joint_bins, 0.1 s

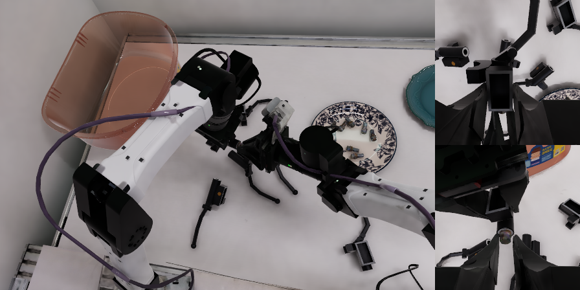R joints 43 101 48 44 -19 13, 314 82 178, 45 88 -15, 84 -48 -26, 15. L joints -34 111 106 -82 -19 -95, 335 128 185, 21 28 -94, 89 -46 6, 28. Camera 2 3 876, 40 18 -90, 7 -98 -16

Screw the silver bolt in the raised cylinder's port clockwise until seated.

125 132 127 132 126 168 0 128 128 128 128 128 128 0
